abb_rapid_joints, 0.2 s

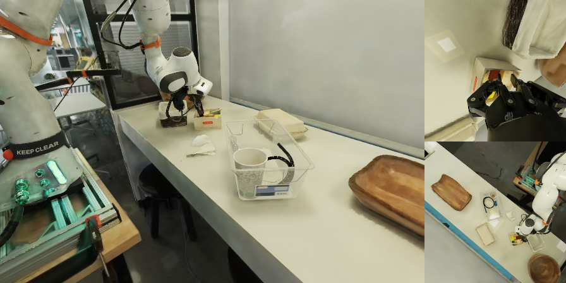R joints -27 39 34 -129 6 188 16, 628 114 69, 43 32 -85, 35 81 48, 34. Camera 19 -696 406, 57 69 -45, 75 -66 -6
MoveAbsJ [-27.3,39.1,34.2,-128.9,5.6,188.3,16.0], vmax, fine, tool0;
g_MoveTo 33.5;

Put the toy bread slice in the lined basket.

MoveAbsJ [-22.9,42.3,30.8,-124.5,6.6,188.6,16.9], vmax, fine, tool0;
